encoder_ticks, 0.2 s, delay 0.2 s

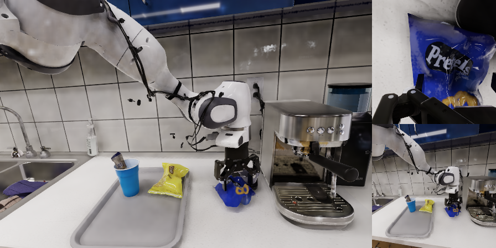R joints 4 52 -42 -98 43 132 98, 548 -367 44, -2 -2 -100, 39 -92 1, 87. Camera -3 -337 414, 94 22 -25, 21 -97 -7
2088,2640,1571,933,2533,3553,3158,87

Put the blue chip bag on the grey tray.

2064,2624,1603,928,2533,3569,2991,87
